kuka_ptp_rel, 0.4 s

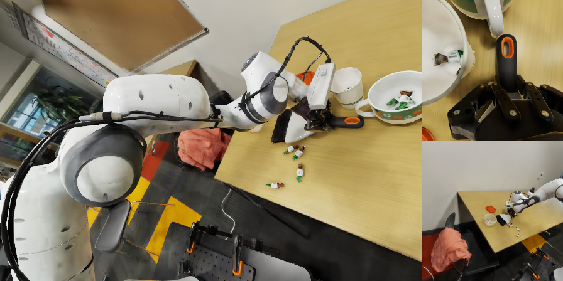R joints -26 57 1 -88 -32 146 -80, 612 -326 16, -5 -29 -96, -99 16 1, 36. Camera 214 -519 636, 38 71 -59, 25 -69 -67

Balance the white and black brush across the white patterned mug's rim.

PTP_REL {A1 0.14, A2 -1.07, A3 0.16, A4 -0.83, A5 0.30, A6 -0.11, A7 -0.11}
GRIP(0.5)
